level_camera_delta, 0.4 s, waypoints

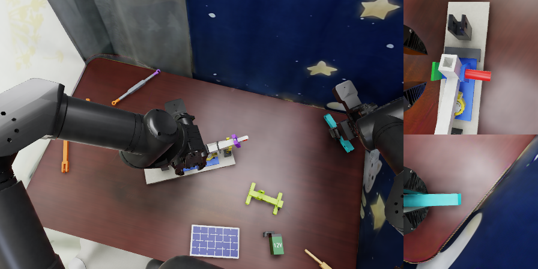R 434 938 375, 2 96 29, 90 -15 41, 17. L -33 872 231, 0 100 -5, 95 1 30, 38. Camera 969, 0 93 36, 100 0 0

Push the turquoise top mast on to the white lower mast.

R450417506520457465483 L496483508477461501501
